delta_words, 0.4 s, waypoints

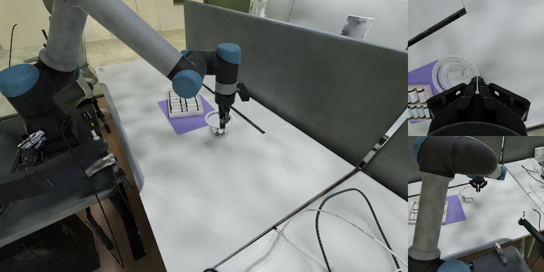R 77 480 618, 0 100 0, 11 0 -99, 3. Camera 583, 0 66 75, 100 0 0

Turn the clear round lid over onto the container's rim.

R right 2 up 14 tipaway 2 open 21
